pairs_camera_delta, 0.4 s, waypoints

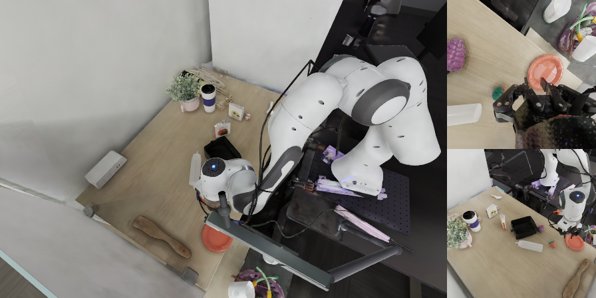R -28 288 797, 1 68 73, 6 73 -68, 40. Camera 887, 0 -53 -85

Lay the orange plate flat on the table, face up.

position x=+3 y=+28 z=+36 rotation rx=-0.1 ry=+0.0 rz=+0.2 grip=+1
